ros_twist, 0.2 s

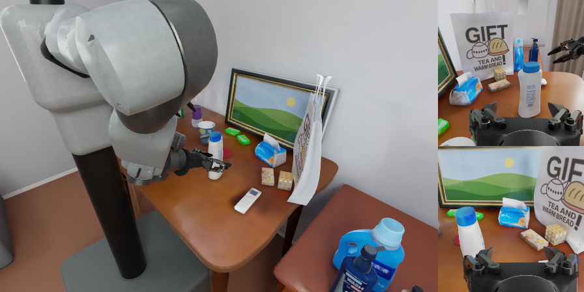R 316 -299 176, 89 11 -45, 12 -99 1, 88. L 412 44 218, 8 -92 -37, -100 -9 -1, 88. Camera -108 -781 614, 56 65 -51, 76 -65 0

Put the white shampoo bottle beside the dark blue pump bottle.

right_twist: {linear: {x: -0.030, y: 0.227, z: 0.033}, angular: {x: 0.08, y: -0.32, z: 0.82}}
right_gripper: {position: 0.089}
left_twist: {linear: {x: 0.000, y: 0.000, z: 0.000}, angular: {x: 0.00, y: 0.00, z: 0.00}}
left_gripper: {position: 0.089}
